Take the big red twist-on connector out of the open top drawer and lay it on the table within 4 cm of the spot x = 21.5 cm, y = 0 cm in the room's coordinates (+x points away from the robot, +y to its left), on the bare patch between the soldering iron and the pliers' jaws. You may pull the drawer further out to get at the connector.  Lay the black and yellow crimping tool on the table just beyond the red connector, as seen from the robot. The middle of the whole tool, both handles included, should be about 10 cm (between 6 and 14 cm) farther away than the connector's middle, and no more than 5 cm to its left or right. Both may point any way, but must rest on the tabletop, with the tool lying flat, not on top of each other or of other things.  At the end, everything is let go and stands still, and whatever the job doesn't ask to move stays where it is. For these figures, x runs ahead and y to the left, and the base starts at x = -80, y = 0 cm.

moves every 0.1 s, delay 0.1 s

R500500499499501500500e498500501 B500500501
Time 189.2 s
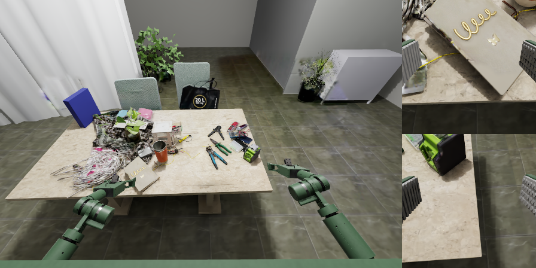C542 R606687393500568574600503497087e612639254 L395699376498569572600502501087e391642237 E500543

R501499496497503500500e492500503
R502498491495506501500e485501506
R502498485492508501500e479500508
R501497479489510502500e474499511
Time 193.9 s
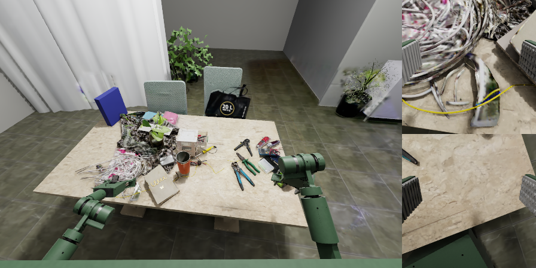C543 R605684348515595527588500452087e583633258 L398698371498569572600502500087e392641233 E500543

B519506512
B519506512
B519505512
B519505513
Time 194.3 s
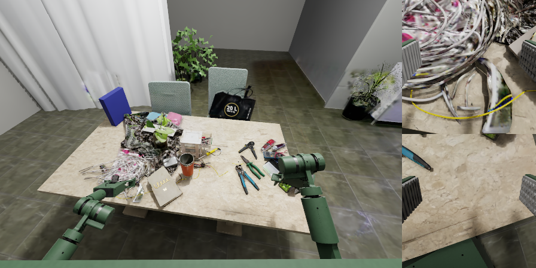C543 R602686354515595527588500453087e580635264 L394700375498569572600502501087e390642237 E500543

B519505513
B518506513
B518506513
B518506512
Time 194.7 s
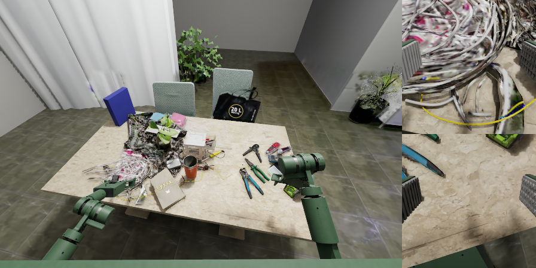C543 R601687354515595527588500452087e580637263 L393702376498569572600502501087e389644237 E500543

B519506512
B519506512
B519506513
B519506513
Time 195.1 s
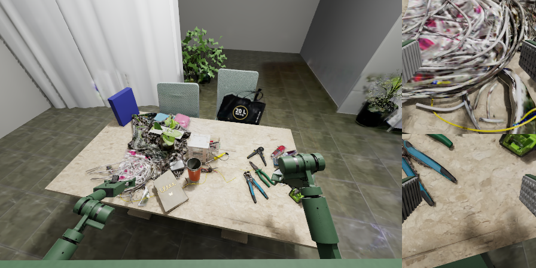C543 R604690351515595527588500453087e582640260 L396705372498569572600502501087e392647233 E500543

B519506513
B519506512
B518506512
B518505512
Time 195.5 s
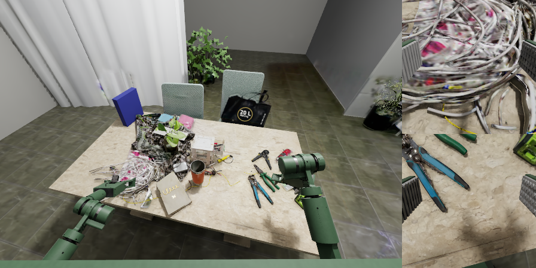C542 R605687353515595527588500453087e584636263 L397701375498569572600502501087e393643236 E500543

B518505512
B519505513
B519506513
B519506513
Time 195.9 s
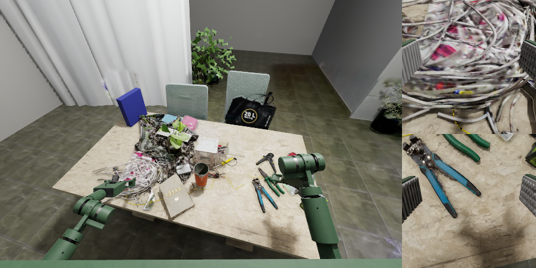C542 R607685357515595527588500453087e586635267 L399700379498569572600502501087e395642240 E500543

B519506513
B519506513
B518506512
B518506512
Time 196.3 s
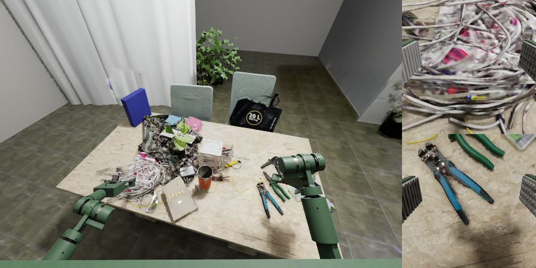C542 R606688353515595527588500452087e584637263 L398702377498569572600502500087e393644238 E500543

B518505512
B519505512
B519505513
B519506513
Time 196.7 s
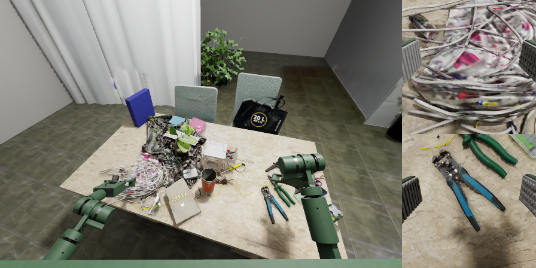C542 R601681353515595527588500452087e579631262 L393696374498569572600502501087e388638236 E500543

B519506513
B519506512
B519506512
B518505513
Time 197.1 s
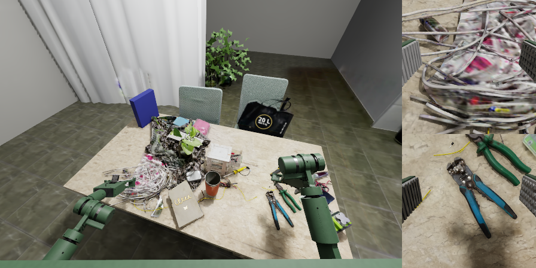C543 R603683352514595527588500453087e582632261 L395697372497569572600502502087e392640233 E500543

B518505513
B518505513
B519506512
B519506512
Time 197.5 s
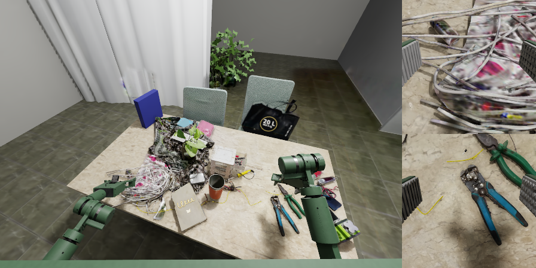C543 R605688354515595527588500453087e583638264 L397703375498569572600502501087e393645237 E500543

B519506512
B519506512
B519505513
B519505513
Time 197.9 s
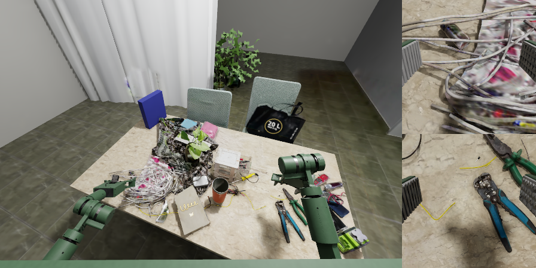C543 R603687352515595527588500452087e580636261 L395702375498569572600502500087e390644236 E500543

B519505513
B518506513
B518506512
B518506512
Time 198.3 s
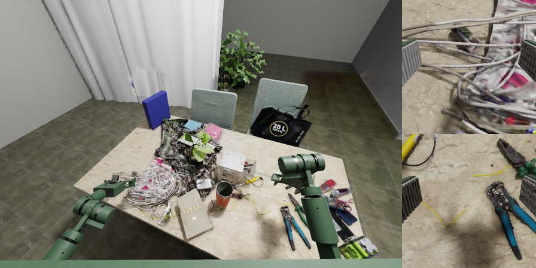C543 R602686356515595527588500453087e581636265 L394701377498569572600502501087e390643238 E500543

B519505512
B519505512
B519505513
B519505513
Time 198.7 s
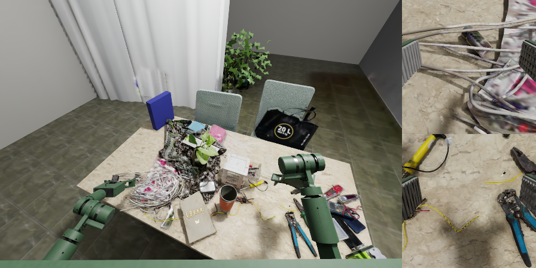C542 R601686357515595527588500453087e579636267 L393701378498569572600502501087e389643240 E500543

B519506513
B518506513
B518506512
B518505512
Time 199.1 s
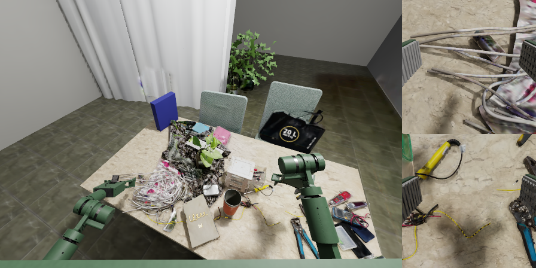C544 R606691349515595527588500452087e584640258 L398705371498569572600502501087e394647233 E500543

B519505512
B519505512
B519505513
B519506513
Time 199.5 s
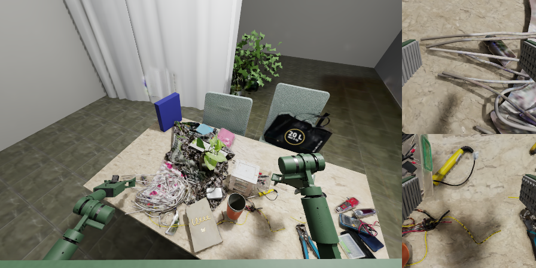C543 R601685353515595527588500452087e579635262 L393700375498569572600502500087e388642237 E500543

B519506513
B519506513
B519505513
B518505512
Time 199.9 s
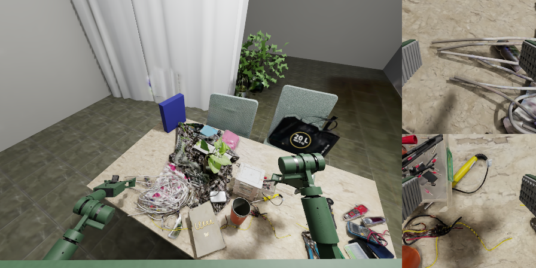C543 R598685354515595527588500453087e576634263 L390699375498569572600502501087e386641237 E500543

B518505512
B518505512
B519505512
B519505513
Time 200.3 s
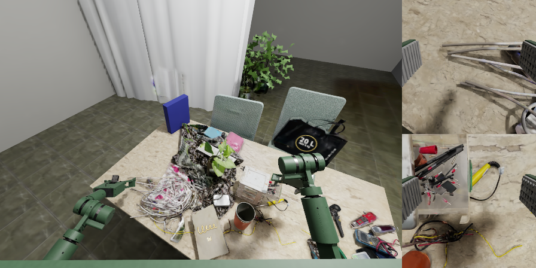C542 R601686359515595527588500453087e580635269 L392700380497569572600502502087e389642241 E500543

B514504509
B509502506
hold
hold
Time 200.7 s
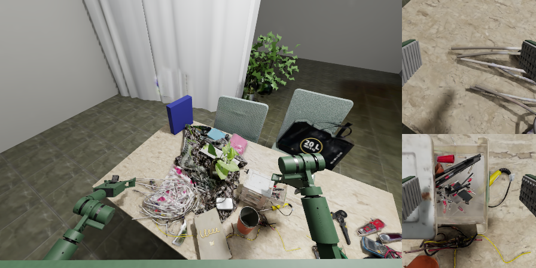C543 R607686350515595527588500452087e585635259 L399700372498569572600502501087e394643234 E499543

hold
E299529
E299529
E346510
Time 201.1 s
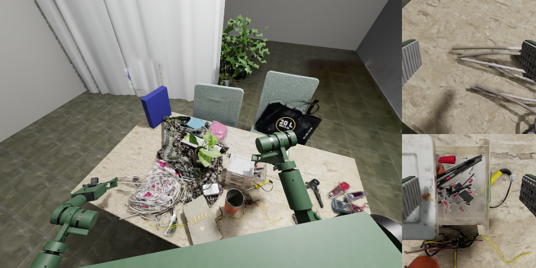C546 R582682370510595529595500468087e576631277 L373696356486569571598502518087e392638219 E487547

E417501
E479501
hold
hold
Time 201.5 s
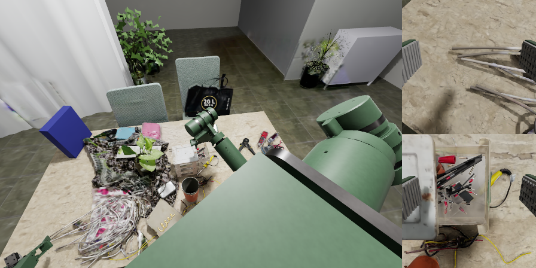C548 R505684395494595530598500519087e546634311 L331699279453569554577502564087e416641170 E460549

R499501500502500501460
R497502501504500501460
R497503501504501501460
R497503501505501501468e513505494
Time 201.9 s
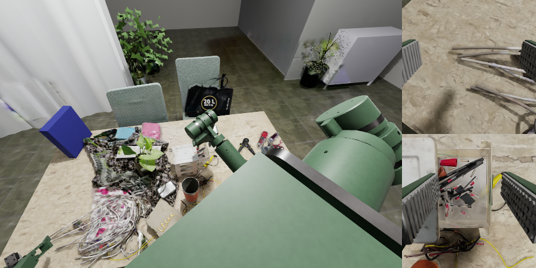C548 R505684395493594534598500519049e548634309 L331699279453569554577502564087e416641170 E460549

R497503501505500501488e515505495
R498503502505500501500
R497504501506501501500
R497506500507501501500
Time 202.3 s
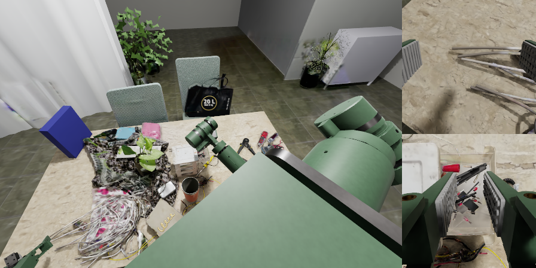C548 R503686396492591541598500518026e552636306 L331699279453569554577502564087e416641170 E460549

R499510499507500500500
R500512498507499500500
R501512498507499500500
R501511498506500500500
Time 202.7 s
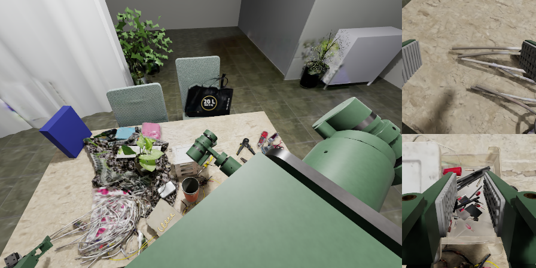C548 R503690396492586551598499518026e557637299 L331699279453569554577502564087e416641170 E460549

R500507498504500500500
R502506499504500499509
R503507500505500499509
R502506499504499499508
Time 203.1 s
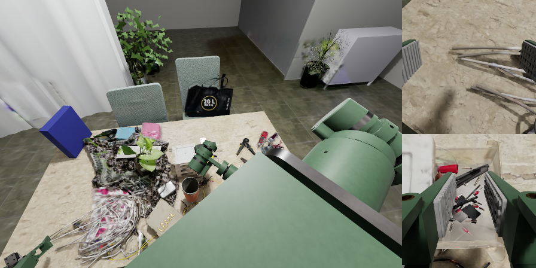C548 R503693396493582557598497517030e561638295 L331699279453569554577502564087e416641170 E460549

R504503499503499498500
R506501500502500497500
R505501501
R503500501502500498500
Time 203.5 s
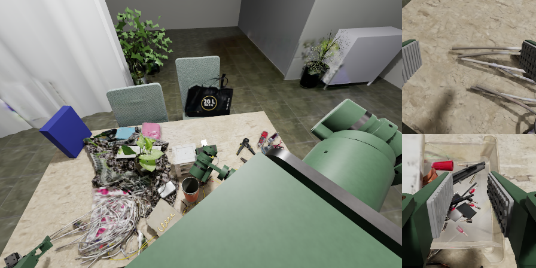C548 R506694396496580560598492517034e564638293 L331699279453569554577502564087e416641170 E460549

R504500501502499498500
R503500500501499499500
R503500500501500498500
R502500500
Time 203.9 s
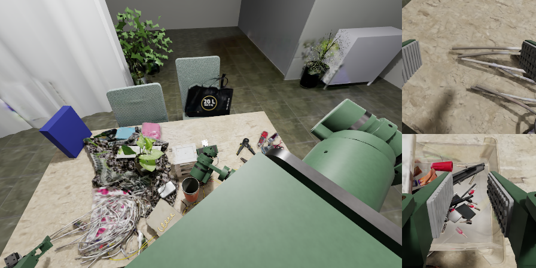C548 R508694397498579561598489517034e564638293 L331699279453569554577502564087e416641170 E460549

R502500501501499499500
R502500501
R501500500501500499500
R501499500
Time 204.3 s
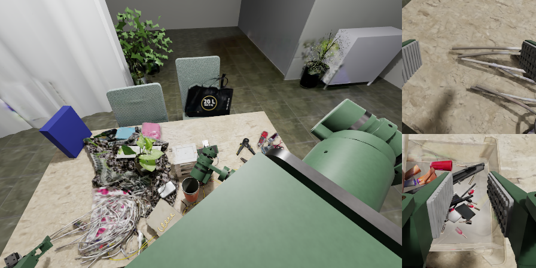C548 R509695397500579562598486517034e565638294 L331699279453569554577502564087e416641170 E460549

R501499500501499499500
R501500500
R501500500
R501500500501500499500
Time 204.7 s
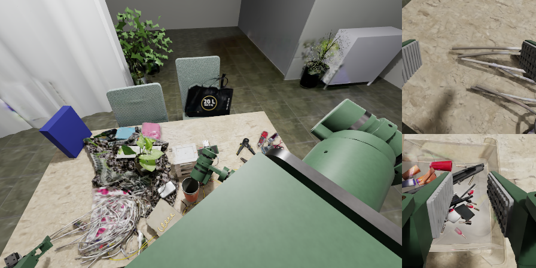C548 R510695397501578562597485517034e565639294 L331699279453569554577502564087e416641170 E460549

R501500500
R501499500501500499500
R501499500
R501500500
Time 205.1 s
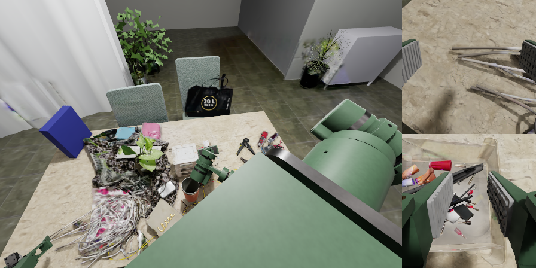C548 R511695398503577563597483517034e565639294 L331699279453569554577502564087e416641170 E460549

R501500500501499499500
hold
hold
hold
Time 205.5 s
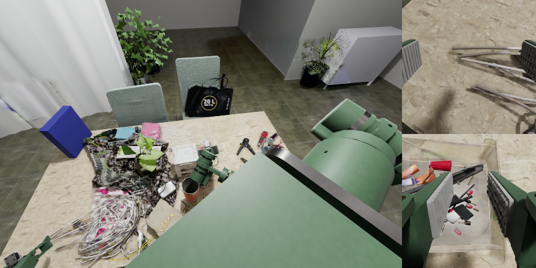C548 R511695398503577564597481517034e565639294 L331699279453569554577502564087e416641169 E460549

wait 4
R498500504
R496501509
R495501511
R496501510
R497500506
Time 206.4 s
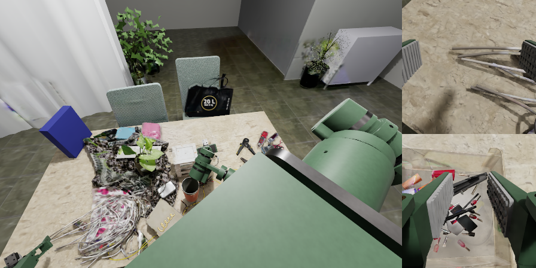C548 R510695401503577564597481517034e564639297 L331699279453569554577502564087e416641169 E460549

R497501505
R496502506
R498501504
R498502502500500499500
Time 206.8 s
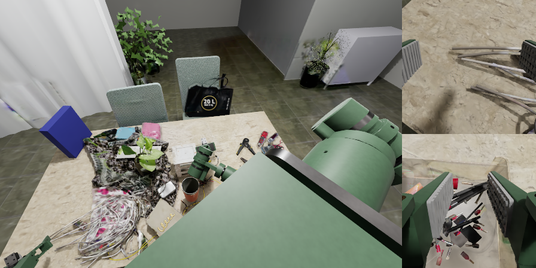C548 R508696404503577564597481518034e562638299 L331699279453569554577502564087e416641169 E460549

R497504501499500498500
R496503500497501496500
R495501499495502494500
R495499500496501496500
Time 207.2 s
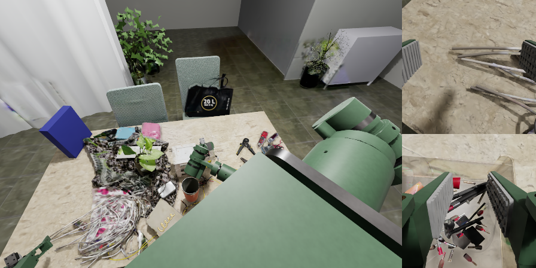C548 R508697404508579561596477517034e558638302 L331699279453569554577502564087e416641169 E460549

R495499500496501496500
R496501499495502495500
R495500500495501496500
R497499500497501497500
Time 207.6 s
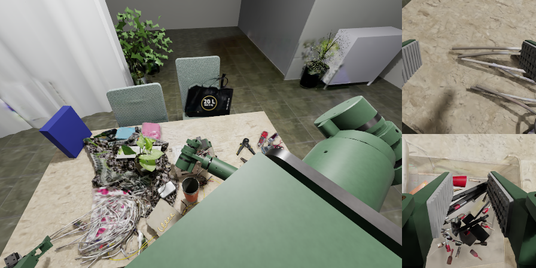C548 R506697403515582555594471517034e550635308 L331699279452569554577502564087e416641169 E460549

R497499501495502498500
R497501500492503498500
R496500500493502498500
R497500500494502498500
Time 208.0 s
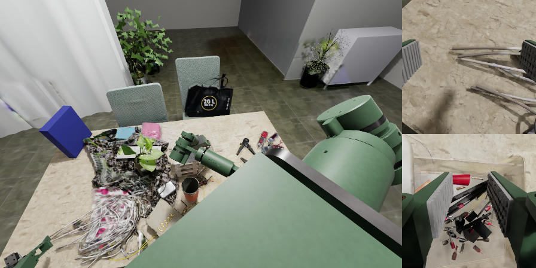C548 R505698403520586546594469516034e544632314 L331699279452569554577502564087e416641169 E460549

R498500500493502498500
R497500500492502499500
R497500501493502499500
R498500501494502499500
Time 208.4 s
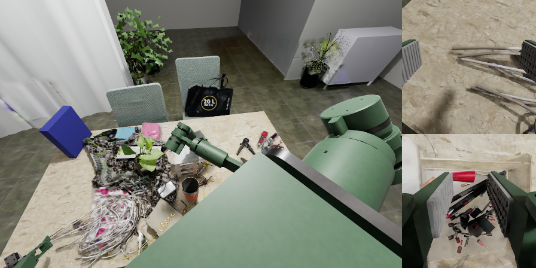C548 R504698402524590536593469517034e538627321 L331699279452569554577502564087e416641169 E460549

R498501500493502502500
R497502500492502504500
R498501501494502503500
R499501501494501505500
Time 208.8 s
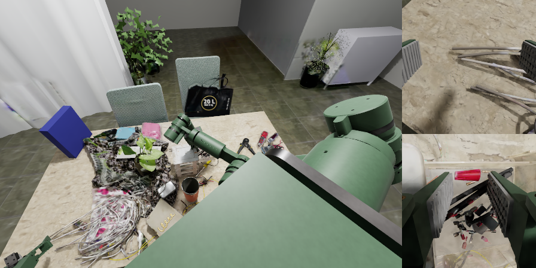C548 R503699402522594525595473517034e536624326 L331699279452569554577502564087e416641169 E460549

R499502500493501508500
R500501501496501505500
hold
hold
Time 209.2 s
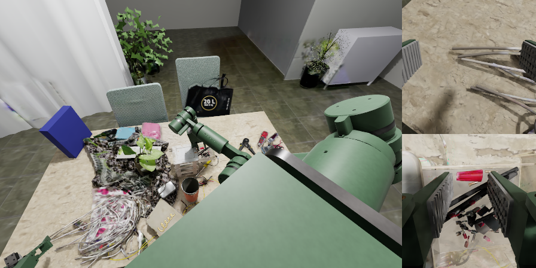C548 R503700402515597517597482517034e536624330 L331699279452569554577502564087e416641169 E460549

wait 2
R500500500496501499500
R500500500491502499500
R500499502490502499500
R500499502491502499500
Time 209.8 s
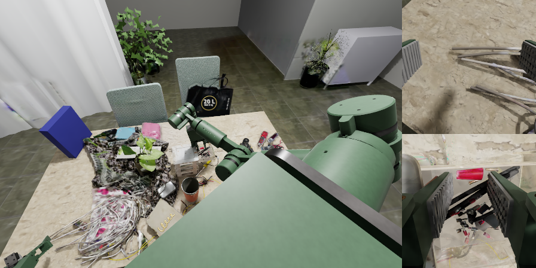C548 R503700402516598508597482517034e535620335 L331699279452569554577502564087e416641169 E460549

R500499502495501499500
R500499501498500500500
R500500500499500500495
R500500500499500500495
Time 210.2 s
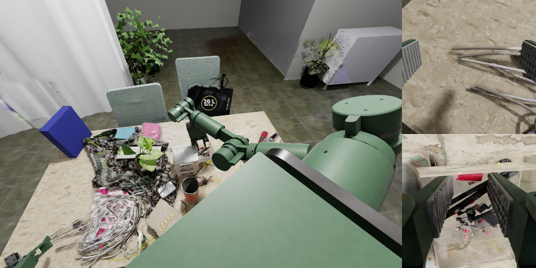C548 R503700402517598501597483518034e533615341 L331699279452569554577502564087e416641169 E460549

R500500500500500500495
R500500500500500500493
R500500500499500500493
R500500500500500500493
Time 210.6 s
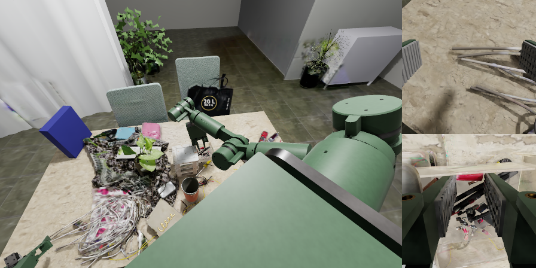C548 R503700402517598500597483518026e533615342 L331699279452569554577502564087e416641169 E460549

R500500500500500500493
R500500500500500500495
R500500500500500500495
R501495499500500500506
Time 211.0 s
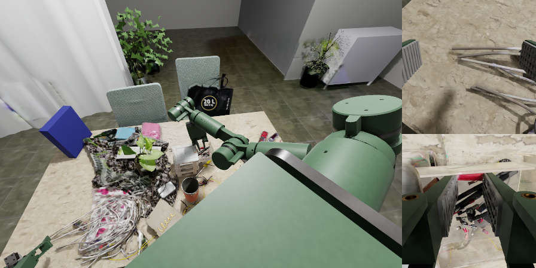C548 R503700402517598500597483518024e533614342 L331699279452569554577502564087e416641169 E460549

R500490499
R501490499
R502489499
R503490499501500500500
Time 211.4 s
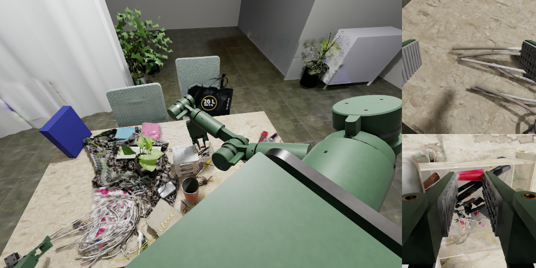C548 R504696402517598500597483518024e533615341 L331699279452569554577502564087e416641169 E460549

R504490500502500500500
R505490499
R505490499502500501500
R504490499
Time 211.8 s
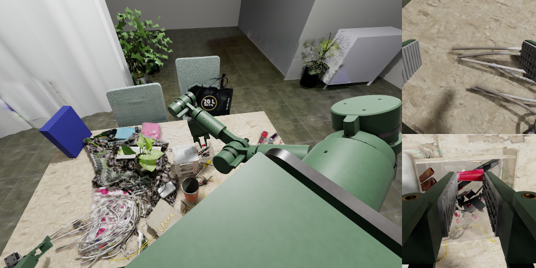C548 R506691402517598503597483517024e533617339 L331699279452569554577502564087e416641169 E460549

R504491499501499500500
R504490500
R505490499502500500500
R502495499e507504500
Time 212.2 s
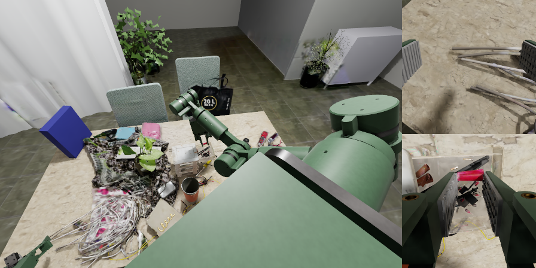C548 R508687401517598505597483517024e534618338 L331699279452569554577502564087e416641169 E460549

Re505502503
R502500501
hold
R507501499499500501500e504503500
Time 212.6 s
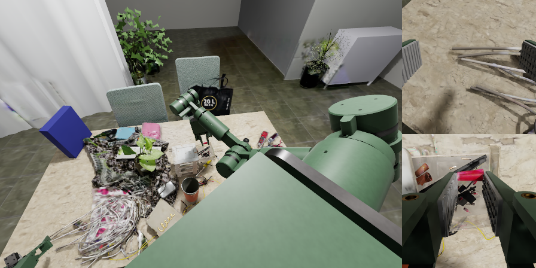C548 R508686401517598506597482517024e536620337 L331699279452569554577502564087e416641169 E460549

R525505496497500502500e515512497
R546509491496501502500e527521492
R560508488497501502500e535525488
R564505487497500502500e537524487
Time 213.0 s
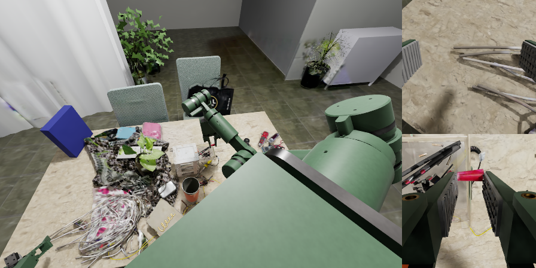C548 R522688398514599502597486518024e544625335 L331699279452569554577502564087e416641169 E460549

R556503488e532518489
R536501493e521511492
R514500497e508504497
R503500499
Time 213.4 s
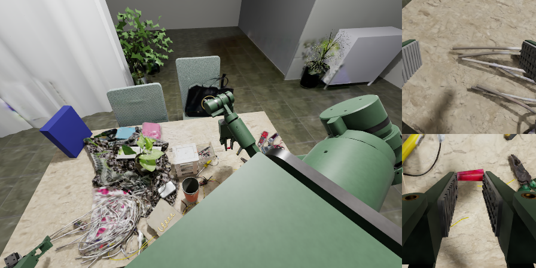C548 R542689394513599499598488518024e555632331 L331699279453569554577502564087e416641169 E460549

hold
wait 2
R501510500e502502497
R504534500e509506490
R508559496e516510482
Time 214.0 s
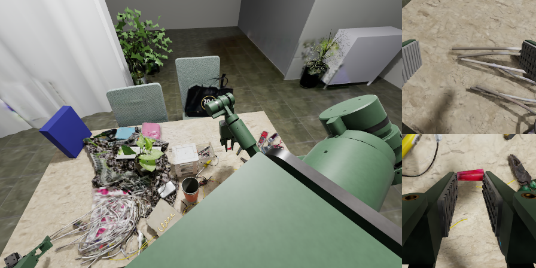C548 R542694394512599500598488518024e557633329 L331699279452569554577502564087e416641169 E460549

R513571489e519511478
R515565484e518510479
R512542486e512506486
R506516494e504502495
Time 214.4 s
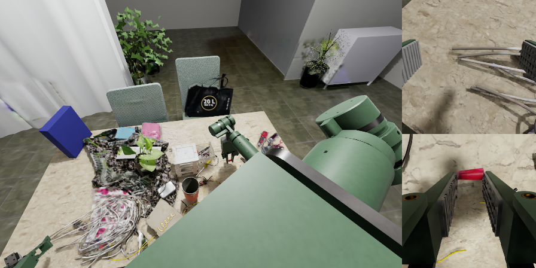C548 R547720390512599500598488518024e564637322 L331699279452569554577502564087e416641169 E460549

R501502499
hold
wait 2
R500503500
R500507500
